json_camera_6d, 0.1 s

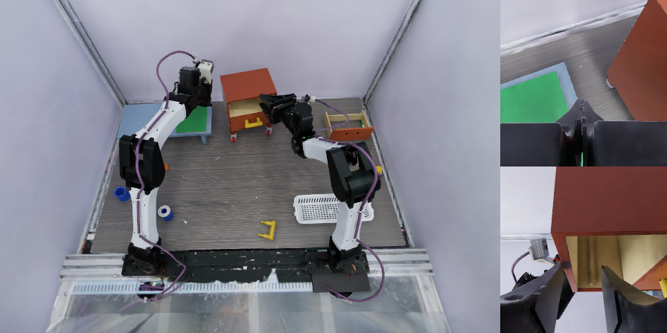R 51 -238 950, -47 -75 47, 2 53 85, 35. L -162 -273 1034, 24 -44 87, 96 25 -14, 0. Camera 929, -1 -51 -86
{"right": {"position": [0.051, -0.238, 0.950], "rotation": [0.884, -0.406, 0.233, 0.019, 0.528, 0.849], "gripper": 0.035}, "left": {"position": [-0.162, -0.273, 1.034], "rotation": [0.152, -0.864, -0.481, 0.958, 0.247, -0.142], "gripper": 0.000}}

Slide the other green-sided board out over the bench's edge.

{"right": {"position": [0.071, -0.217, 0.935], "rotation": [0.890, -0.401, 0.215, 0.040, 0.541, 0.840], "gripper": 0.034}, "left": {"position": [-0.175, -0.274, 1.066], "rotation": [0.163, -0.903, -0.398, 0.958, 0.241, -0.155], "gripper": 0.000}}
